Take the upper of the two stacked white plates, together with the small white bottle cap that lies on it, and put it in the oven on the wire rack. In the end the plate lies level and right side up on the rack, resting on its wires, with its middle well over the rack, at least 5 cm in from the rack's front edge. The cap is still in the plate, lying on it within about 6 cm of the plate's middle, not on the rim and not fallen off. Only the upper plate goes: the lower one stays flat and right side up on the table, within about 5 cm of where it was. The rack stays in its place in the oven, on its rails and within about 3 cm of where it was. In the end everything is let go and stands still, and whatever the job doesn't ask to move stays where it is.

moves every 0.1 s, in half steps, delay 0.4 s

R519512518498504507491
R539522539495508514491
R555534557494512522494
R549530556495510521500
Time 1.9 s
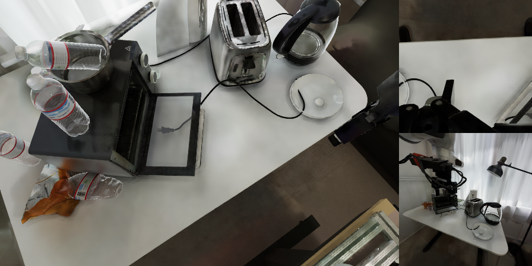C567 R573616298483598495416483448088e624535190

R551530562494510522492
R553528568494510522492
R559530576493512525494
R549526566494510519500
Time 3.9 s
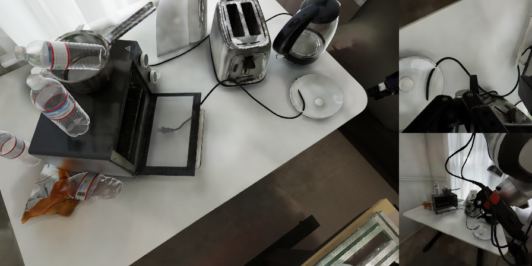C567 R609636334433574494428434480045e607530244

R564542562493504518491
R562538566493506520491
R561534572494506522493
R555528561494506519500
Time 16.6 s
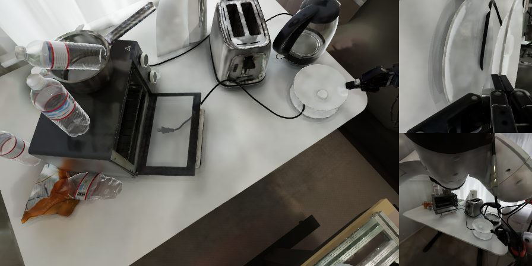C567 R620676363411545500455411498003e616575293

R502496499
R504502499
R506506501
R506506501
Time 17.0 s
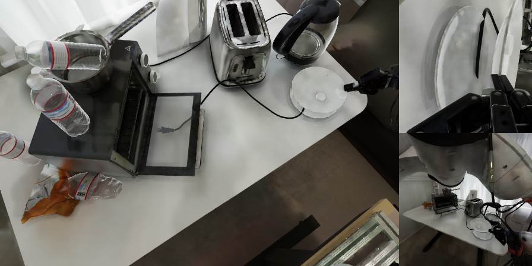C567 R617674361410544498456410499003e615574292

R505506504
R504506505
R502506503
R502506503
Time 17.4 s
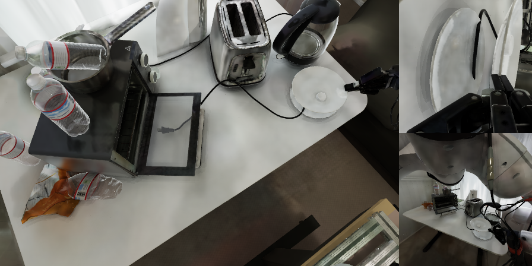C567 R617673360410544499456410500003e614572292

R502506503
R502506503
R478492494500502500497
R454478482
R446472478501504502497
R429462468502506503497
R420454462502510503497
R427454462504510505497
R419458458504510505497
R415464456504510505497
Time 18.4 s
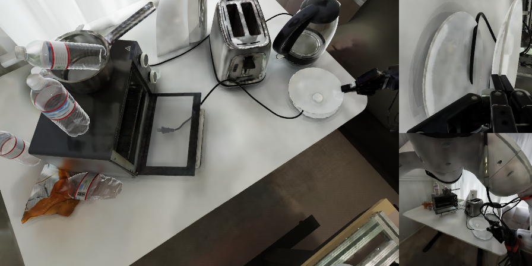C567 R613673359410544498456410500003e612570291

R411468454504510505497
R405472453504510505497
R402472455504510505497
R402474455505510504497
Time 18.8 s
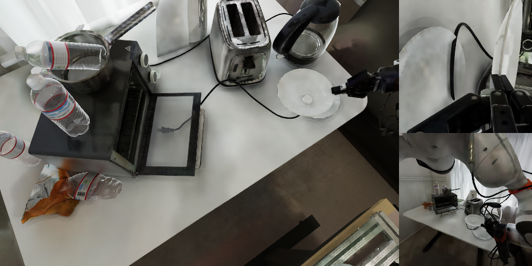C567 R601669354410543499457410501003e605561286

R401474457505510504497
R401472457506510505497
R402472455505510506497
R403472457505510506497
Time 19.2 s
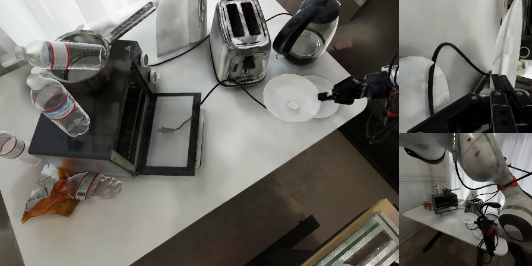C567 R589668347410543500457410502003e600553281

R405472459504510505497
R407474462505510504497
R407474465505510504497
R405474466505510504497
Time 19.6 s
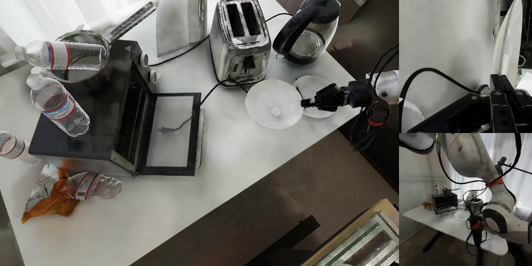C567 R575667341409542501458409503003e596547274

R415474469504510505497
R413474470504508505497
R413476473504508505497
R409478475505508504497
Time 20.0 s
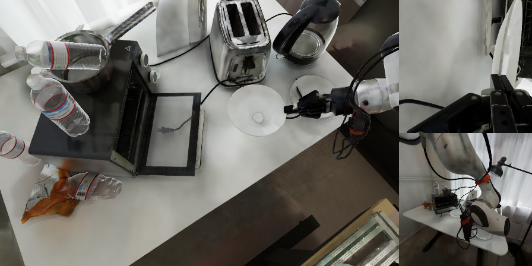C567 R561666336409542503458409503003e593542269

R405478479504508502497
R403480480504506502497
R402480483504506502497
R426480488502506503497
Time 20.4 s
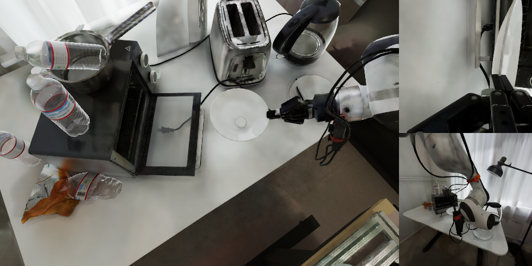C567 R549665332409541504460409504003e591539264

R427482492502506503497
R425482496501508502497
R414484499501508502497
R404484499501506502497
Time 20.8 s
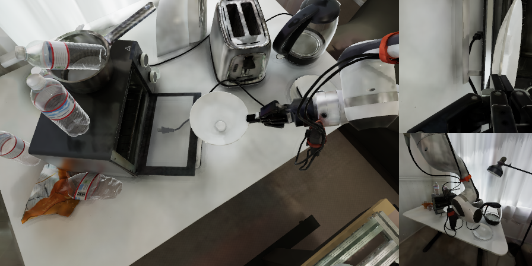C567 R533664328409540504460409503003e587537261

R400484499
R401484504
R401486511501506502497
R400488517500506503497
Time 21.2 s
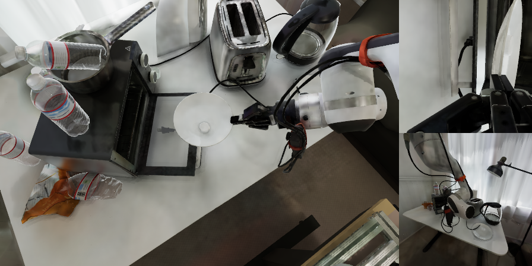C567 R523664327409540506460408503003e585537259

R407492519498506501497
R407498522498506501497
R403504524497506500497
R413506524496506501497
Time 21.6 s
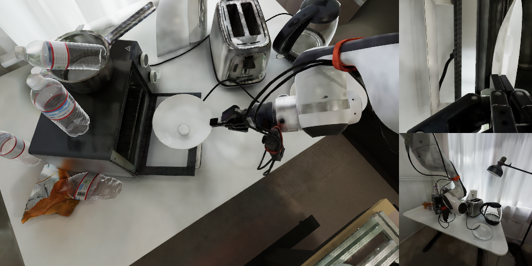C567 R509663326408540506460408502003e580537258

R408508524
R405508526
R413508527
R407508526
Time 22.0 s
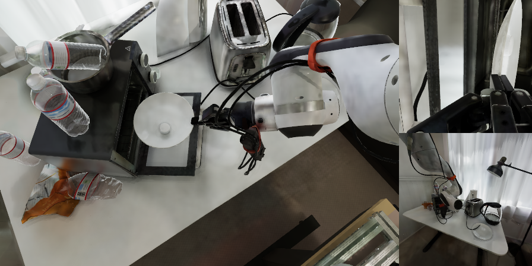C567 R494662326408540507460408501003e575539257

R402508525
R409506525
R406508525
R412510526
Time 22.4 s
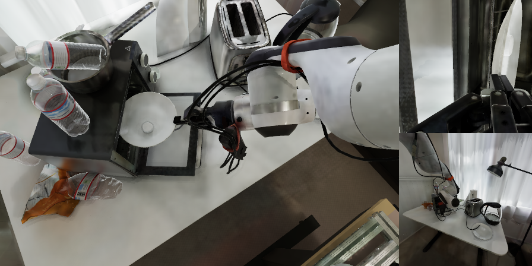C567 R482663327409540507460408502003e570541259

R429510525
R436512525
R442512523
R447510522497506502497
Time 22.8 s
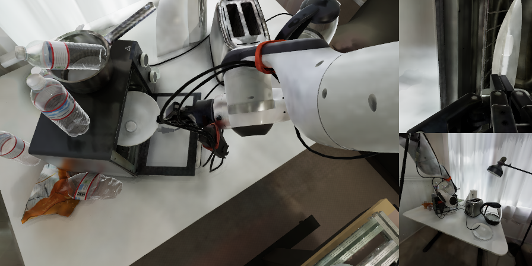C567 R470663328409540507460408502003e565545260

R456508518
R460508517
R466508518
R468508517497506502497
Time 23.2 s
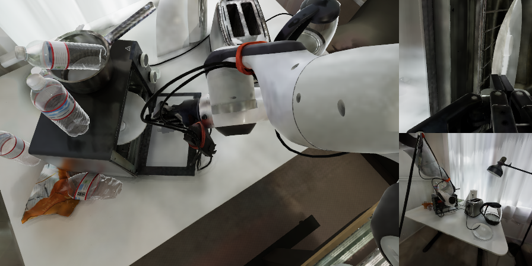C567 R463665329409540507460408502003e561548261

R469508515
R475512513
R480516513
R482514513
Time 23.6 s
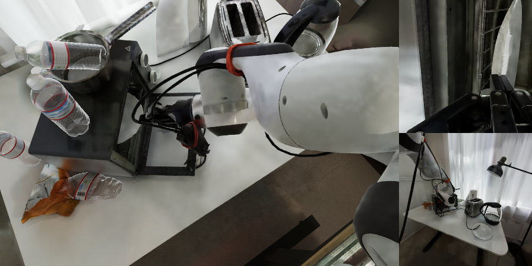C567 R460666330409540507460408502003e559550262

R484508512
R484504512
R486502511
R487502510
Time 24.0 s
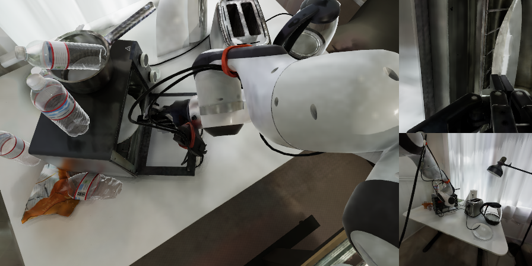C567 R458668330409540507460408502003e558551263

R487502510
R489502508
R493502508
R496500505
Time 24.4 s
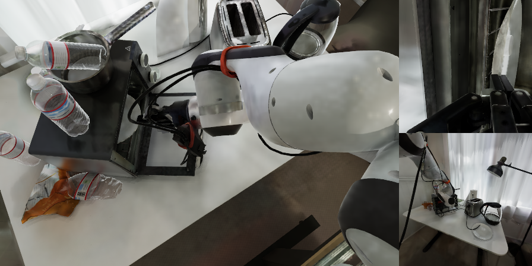C567 R458668330409540507460408503003e557552263

hold
hold
hold
hold
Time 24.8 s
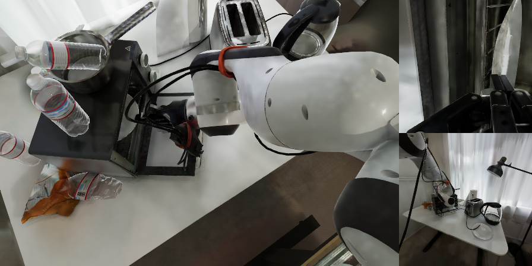C567 R456669331408539508461408504003e557553264

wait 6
R504500499500500500514
R504500499500500500514
R504500499500500500513
hold
hold
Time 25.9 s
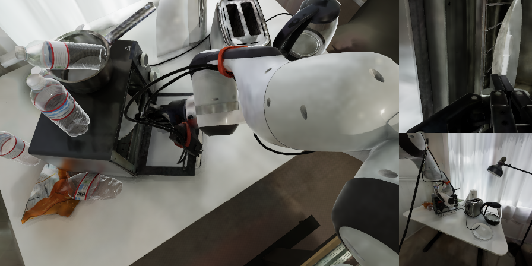C567 R456669332408539508461408504004e557553264

R499500496
R499500496
R499500496
hold
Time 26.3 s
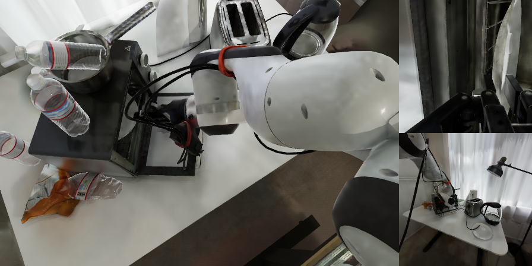C567 R456669332408539509461408504017e557553264

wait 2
R515494496
R528490497
R554476495
R576462491
R567460490
R569450486502494503517
R570448480502494503517
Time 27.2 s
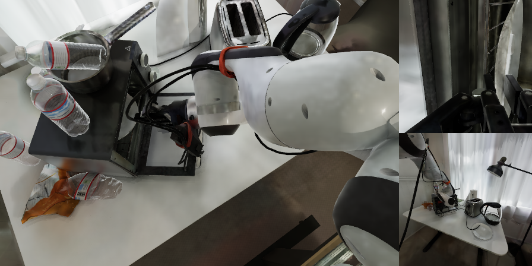C567 R458669332409540509461408505017e558552264

R572448479502494503532
R573446478501494502523
R571444478502494503533
R569444479501494504524
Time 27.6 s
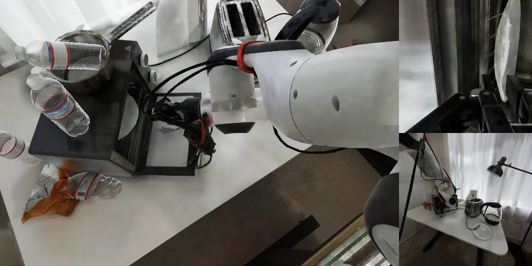C567 R467666332409540510460408505025e562548262

R569444479500496503533
R569444479498496504525
R550454480498496504516
R531466482498496504508
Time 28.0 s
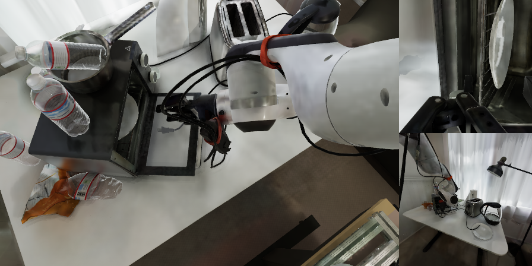C567 R477660331409541510460409504063e569542259

R514476485498496504500
R505484486498494504500
R502488489498494504500
R503488490497496502500
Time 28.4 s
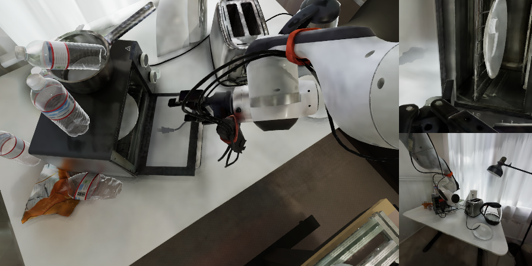C567 R485655331409541511460409503088e574538255

R504490495
R503490498
R500492497
R500496497
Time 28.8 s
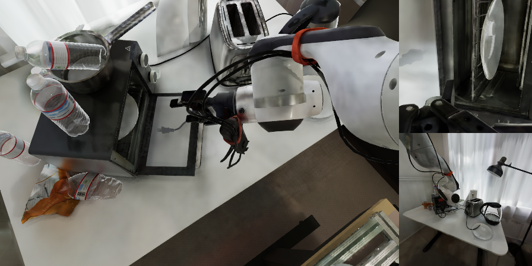C567 R486654329409540509460408503088e575537254

hold
hold
hold
hold
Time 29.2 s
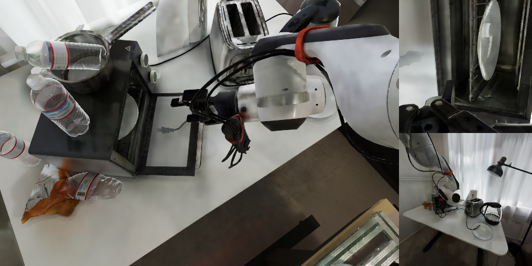C567 R486653329408539508461408504088e576536254

hold
hold
hold
hold
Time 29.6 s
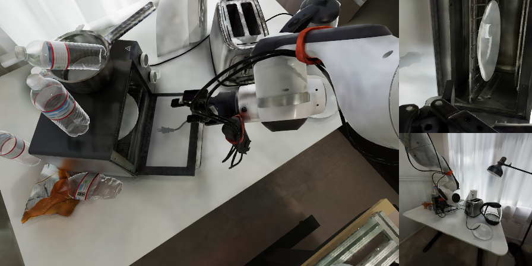C567 R486653329408539508461408504088e576536254

hold
hold
hold
hold
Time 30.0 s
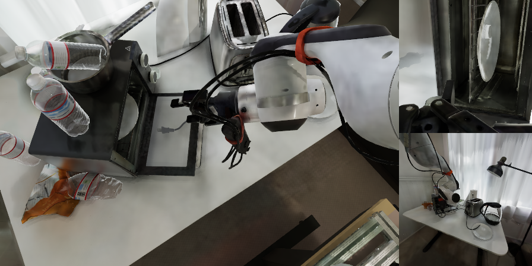C567 R486653328408539508461408504088e576536254

hold
hold
hold
hold
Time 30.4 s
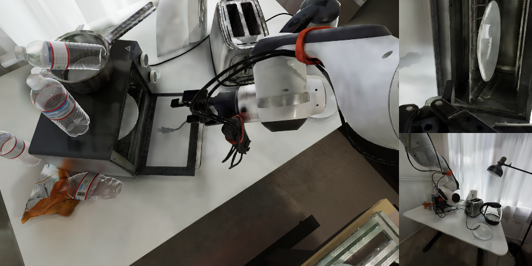C567 R486653329408539508461408504088e576536254

hold
hold
hold
hold
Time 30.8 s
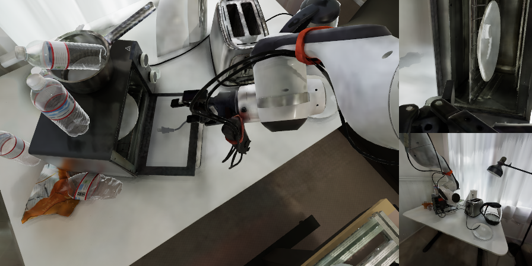C567 R486653329408539508461408504088e576536254

done
